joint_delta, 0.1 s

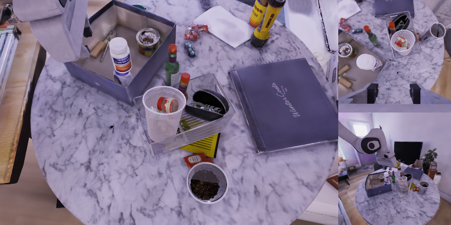R joints -6 -14 -4 -148 -7 143 38, 448 -84 331, 14 -8 -99, 2 -100 8, 46. Camera 593 -433 670, 3 45 -89, 100 -7 0

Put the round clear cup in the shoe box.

R483684478613495597451496
